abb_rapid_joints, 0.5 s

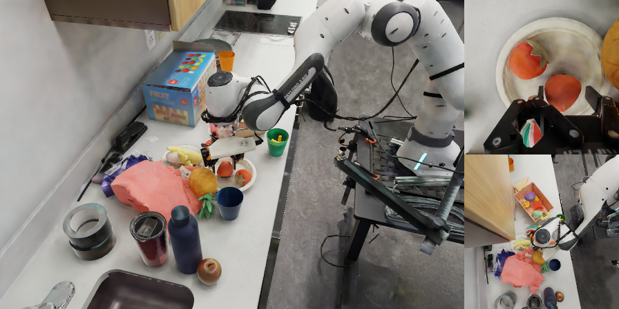R joints 11 43 17 -88 -15 129 91, 640 296 30, -1 0 -100, 84 54 0, 66. Camera 378 1057 850, 21 -70 -68, -96 -29 -1
MoveAbsJ [11.2,43.0,16.7,-88.3,-15.4,129.1,91.0], vmax, fine, tool0;
g_MoveTo 66.5;

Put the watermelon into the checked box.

MoveAbsJ [10.4,36.3,16.7,-87.2,-13.9,119.7,93.5], vmax, fine, tool0;
g_MoveTo 72.0;
